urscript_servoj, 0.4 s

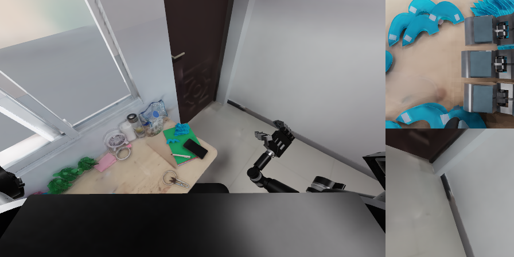R joints 106 -69 -126 -35 95 -93 -14, 534 -470 96, 64 19 -75, -21 98 6, 114, tips -112 -40 144, -162 -174 130, -136 -195 131, -109 -214 123. L joints -59 -33 18 98 101 -85 96, -16 478 9, 1 62 -78, 94 -27 -20, 13, tips -110 72 125, -90 89 120, -66 106 119, -45 126 114. Torso joints 12. Base. Camera 43 -1 819, 59 0 -81, 0 -100 -1
servoj([1.8434, -1.2037, -2.1907, -0.6052, 1.6531, -1.6192, -0.2497]) # right
rq_move(0) # right
set_thumb([-0.112, -0.040, 0.144]) # right
set_index([-0.162, -0.174, 0.130]) # right
set_middle([-0.136, -0.195, 0.131]) # right
set_ring([-0.109, -0.214, 0.123]) # right
servoj([-1.0314, -0.5831, 0.3198, 1.7129, 1.7603, -1.4910, 1.6762]) # left
rq_move(225) # left
set_thumb([-0.110, 0.072, 0.125]) # left
set_index([-0.090, 0.089, 0.120]) # left
set_middle([-0.066, 0.106, 0.119]) # left
set_ring([-0.045, 0.126, 0.114]) # left
set_torso([0.012])
set_base([0.000, 0.000, 0.0000])

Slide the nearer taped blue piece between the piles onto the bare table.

servoj([-1.1973, -0.5468, 0.3933, 1.8009, 1.8094, -1.1642, 1.7621]) # left
rq_move(226) # left
set_index([-0.090, 0.088, 0.120]) # left
set_ring([-0.044, 0.125, 0.113]) # left
set_base([0.000, 0.000, -0.0001])
